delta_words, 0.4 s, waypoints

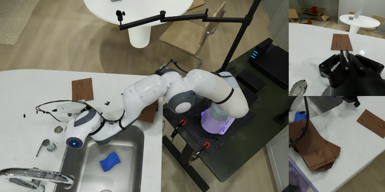R -352 989 585, -19 50 85, 97 -4 24, 16. Camera 1039, 0 84 55, 100 -1 0

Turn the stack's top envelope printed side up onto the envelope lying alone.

R right 23 up 15 near 5 tipnear 6 cw 18 tipleft 30 open 8
